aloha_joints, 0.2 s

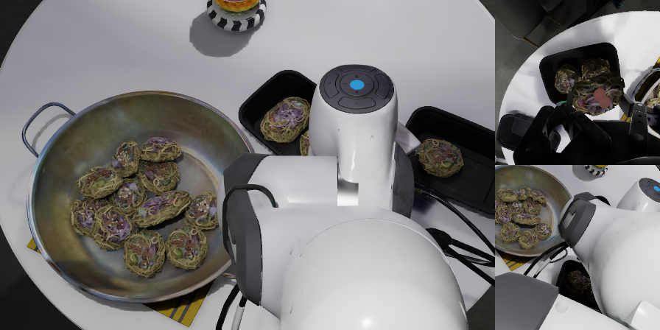R joints -24 10 -13 -131 -2 139 3, 404 -320 156, -8 -2 -100, 60 79 -7, 74. Camera 141 -13 1105, 40 -25 -88, -53 -85 0
[-0.425, 0.183, -0.223, -2.293, -0.032, 2.420, 0.048, 0.84]

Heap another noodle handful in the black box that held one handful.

[-0.441, 0.224, -0.233, -2.296, -0.028, 2.468, 0.023, 0.38]
